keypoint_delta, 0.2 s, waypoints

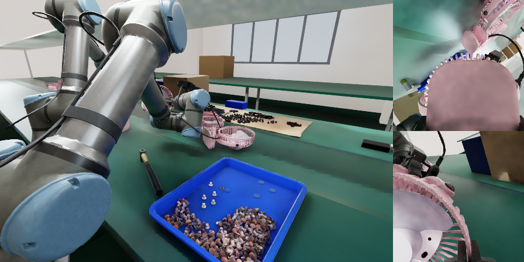R -129 218 1012, -47 24 85, 86 33 38, 7. L -270 177 1092, 62 24 -75, 70 -59 39, 80. Camera 365, 0 34 94, 100 0 0

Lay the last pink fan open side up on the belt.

R497490498512514502502509496 L501497499472534487523474512
